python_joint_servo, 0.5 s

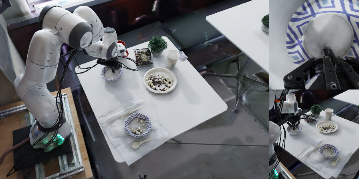R joints 21 30 15 -129 -20 156 2, 417 327 15, 0 0 -100, -79 62 0, 6. Camera 219 -604 1115, 21 54 -82, 93 -36 0
arm.servo_j([0.368, 0.525, 0.256, -2.243, -0.348, 2.728, 0.027])
arm.gripper.move(0.006)

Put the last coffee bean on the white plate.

arm.servo_j([0.294, 0.395, 0.320, -2.248, -0.262, 2.606, -0.063])
arm.gripper.move(0.000)
